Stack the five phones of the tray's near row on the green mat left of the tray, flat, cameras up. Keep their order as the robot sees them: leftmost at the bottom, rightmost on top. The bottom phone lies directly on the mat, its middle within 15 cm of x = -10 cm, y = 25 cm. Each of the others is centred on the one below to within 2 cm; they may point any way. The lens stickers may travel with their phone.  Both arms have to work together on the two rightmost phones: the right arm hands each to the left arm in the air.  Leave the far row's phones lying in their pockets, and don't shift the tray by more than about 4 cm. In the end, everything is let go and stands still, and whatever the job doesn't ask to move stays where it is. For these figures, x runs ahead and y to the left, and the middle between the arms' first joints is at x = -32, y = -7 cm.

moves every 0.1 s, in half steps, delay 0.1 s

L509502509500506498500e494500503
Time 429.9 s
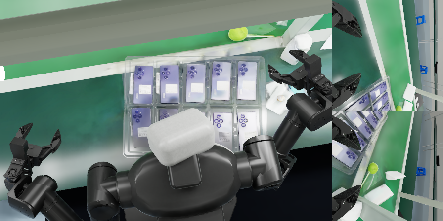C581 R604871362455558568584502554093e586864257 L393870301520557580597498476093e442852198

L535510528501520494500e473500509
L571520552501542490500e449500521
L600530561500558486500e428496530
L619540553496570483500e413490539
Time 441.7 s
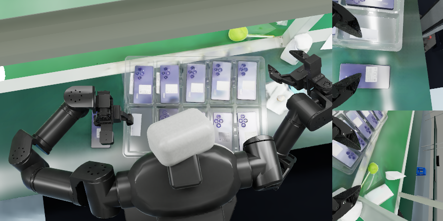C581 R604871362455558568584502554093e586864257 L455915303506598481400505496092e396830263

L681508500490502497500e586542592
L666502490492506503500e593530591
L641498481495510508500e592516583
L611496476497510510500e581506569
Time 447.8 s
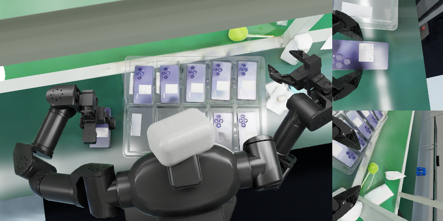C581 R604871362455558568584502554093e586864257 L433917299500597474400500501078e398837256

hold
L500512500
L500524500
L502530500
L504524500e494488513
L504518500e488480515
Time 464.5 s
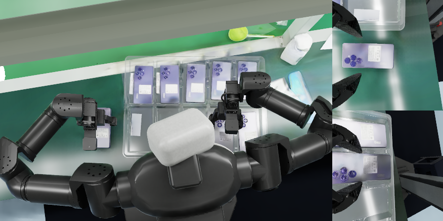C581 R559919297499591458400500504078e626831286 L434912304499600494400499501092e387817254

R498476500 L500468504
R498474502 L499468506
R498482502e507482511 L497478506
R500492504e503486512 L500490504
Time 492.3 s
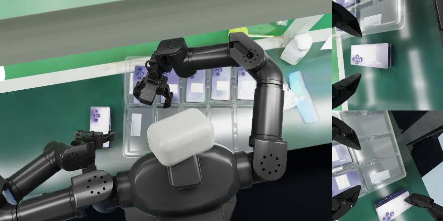C581 R486898320487591460405500532092e570797334 L433903298499594534400499501092e382795227

done
